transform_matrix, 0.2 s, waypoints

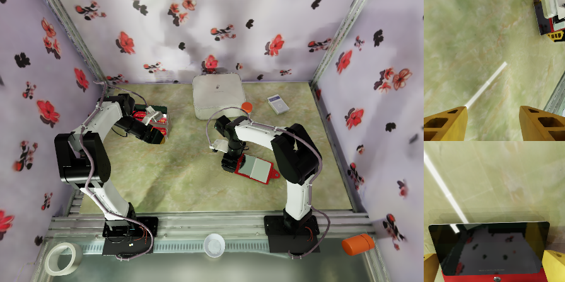R 271 -100 19, -6 -2 -100, 92 -38 -5, 85. L 311 204 132, -6 -65 -75, -53 -62 58, 41. Camera -113 -2 851, 50 -1 -86, -1 -100 0
right matrix: 0.379 0.924 -0.056 0.271 0.924 -0.381 -0.018 -0.100 -0.039 -0.045 -0.998 0.019; gripper: 0.085
left matrix: 0.843 -0.534 -0.059 0.311 -0.437 -0.618 -0.653 0.204 0.312 0.577 -0.755 0.132; gripper: 0.041

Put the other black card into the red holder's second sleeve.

right matrix: 0.399 0.917 -0.004 0.273 0.917 -0.399 -0.001 -0.120 -0.003 -0.003 -1.000 0.039; gripper: 0.080
left matrix: 0.843 -0.535 -0.058 0.311 -0.438 -0.619 -0.652 0.204 0.313 0.575 -0.756 0.132; gripper: 0.040
